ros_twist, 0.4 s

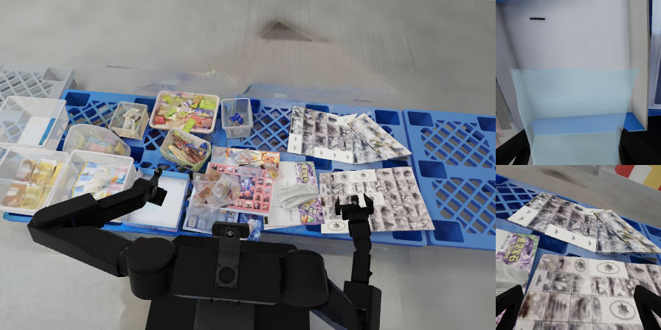R 378 -469 220, 94 -2 -33, 8 -95 30, 99. L 329 366 178, 14 10 -98, -21 -97 -13, 71. Camera -95 -41 1348, 46 1 -89, 7 -100 2

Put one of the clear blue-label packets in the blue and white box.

right_twist: {linear: {x: 0.000, y: 0.000, z: 0.000}, angular: {x: 0.00, y: 0.00, z: 0.00}}
right_gripper: {position: 0.099}
left_twist: {linear: {x: -0.029, y: 0.152, z: -0.134}, angular: {x: 0.03, y: -0.03, z: 0.27}}
left_gripper: {position: 0.066}
